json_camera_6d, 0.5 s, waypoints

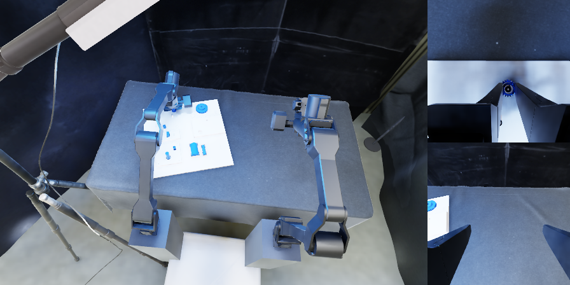R 286 -86 834, 4 -33 94, 100 8 -1, 86. L -201 -172 1169, -9 12 99, 98 -15 11, 12. Camera 952, 2 -51 -86
{"right": {"position": [0.286, -0.086, 0.834], "rotation": [0.076, -0.941, -0.328, 0.996, 0.085, -0.011], "gripper": 0.086}, "left": {"position": [-0.201, -0.172, 1.169], "rotation": [-0.159, -0.982, 0.104, 0.983, -0.148, 0.107], "gripper": 0.012}}

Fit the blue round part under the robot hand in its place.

{"right": {"position": [0.286, -0.086, 0.833], "rotation": [0.076, -0.941, -0.329, 0.996, 0.084, -0.011], "gripper": 0.086}, "left": {"position": [-0.199, -0.177, 1.158], "rotation": [-0.152, -0.981, 0.117, 0.984, -0.140, 0.110], "gripper": 0.037}}
